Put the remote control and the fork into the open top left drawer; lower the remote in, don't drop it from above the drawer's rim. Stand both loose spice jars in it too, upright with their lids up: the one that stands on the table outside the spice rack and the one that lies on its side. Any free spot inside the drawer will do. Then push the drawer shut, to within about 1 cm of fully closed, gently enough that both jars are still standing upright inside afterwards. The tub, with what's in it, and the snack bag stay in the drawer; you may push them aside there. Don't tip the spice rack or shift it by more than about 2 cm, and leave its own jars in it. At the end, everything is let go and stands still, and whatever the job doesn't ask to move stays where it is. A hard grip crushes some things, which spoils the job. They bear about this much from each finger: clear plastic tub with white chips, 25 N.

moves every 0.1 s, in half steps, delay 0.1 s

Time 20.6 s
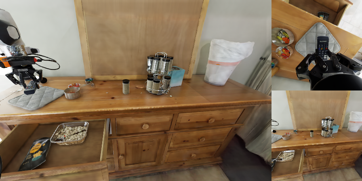C529 R360574381501600500413500450045e399456280

hold
R498500502
R498500502
R516500480500512500490
R533500456500524500490
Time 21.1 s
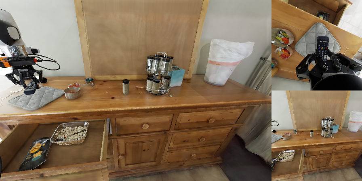C529 R360575381500600499413500451045e399456280

R541500446502530500490
R554492429502536498490
R561486417503542497490
R557482417503540497490
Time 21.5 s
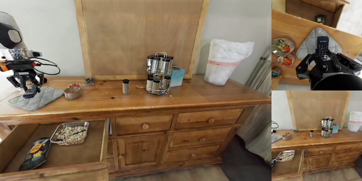C529 R364577375499600498407499462045e401454278

R560482413503542497490
R564482410504544499490
R561484415504540499490
R562486412504542499490
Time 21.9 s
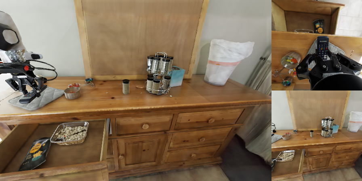C529 R372577365500600498402499480045e403448270

R564486412504542499490
R563486414504542499490
R567488413504542499490
R569488413504542499490
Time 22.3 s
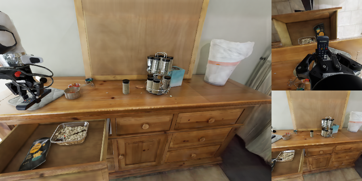C529 R380578354500600498400500499045e406444261

R569490413504542499490
R571492414504540499490
R571494414504540499490
R571494416504538499490
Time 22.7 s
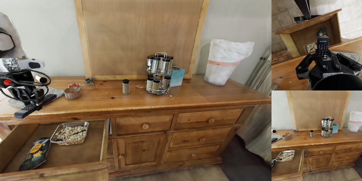C529 R390579343500600498402501518045e409441253

R553492435504530501490
R556496440504528501490
R559502442506530501490
R568510438504532499490
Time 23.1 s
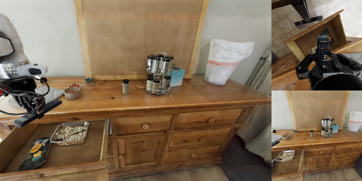C529 R399580334500600498405501531045e412439246

R554506449504526499490
R556516457504524499490
R558528465506524499490
R560534468503522497490
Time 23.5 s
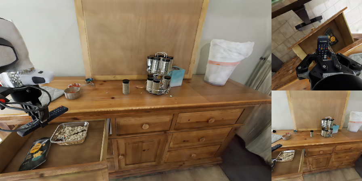C529 R408584327499600498410500543045e414438244

R561550478503520497490
R558564493502518498490
R558578503502516498490
R543562507500512498490
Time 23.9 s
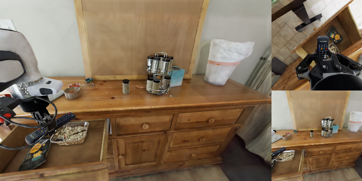C529 R416591324499600500414499551045e415439247

R536568516500508498490
R531572528
R533580540
R529566537
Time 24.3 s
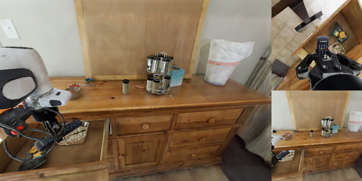C529 R421600324499600500417499555045e415442258

R526576533
R519584531
R514580528
R511590520
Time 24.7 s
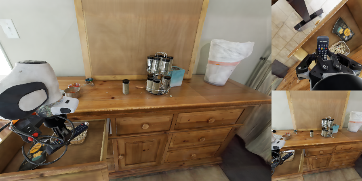C529 R424611327500600500417500556045e416448271

R507596515
R507604511
R505582511
R504586509
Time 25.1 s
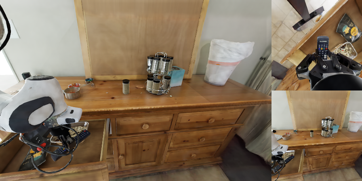C529 R425623327500600500417500556045e418457283

R505588511
R504592509
R504580509
R506574509
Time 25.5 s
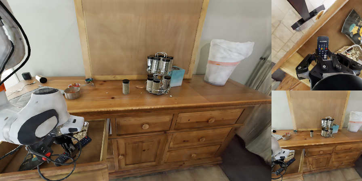C529 R425635327500600499417500556045e419467292

R505564511
R505556511
R504548509
R504542509
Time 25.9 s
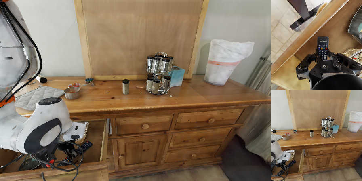C529 R425644326500600499417500556045e420475298

R504534509
R504530509
R504526509
R504524507
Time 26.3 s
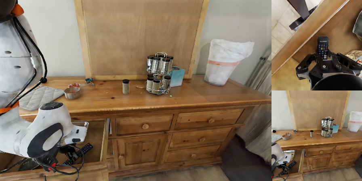C529 R425648326500600499417500556045e421480301

R504524507
R504520507
R504514507
R506508507
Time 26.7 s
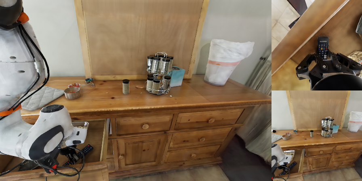C529 R425651326500600499417500556045e421482302

R506504507
R504502507
R503502505
R501502504
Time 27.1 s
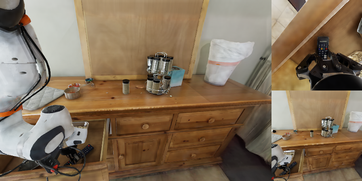C529 R425652327500600500417500555045e421483303

hold
hold
hold
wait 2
R502500500500502500514
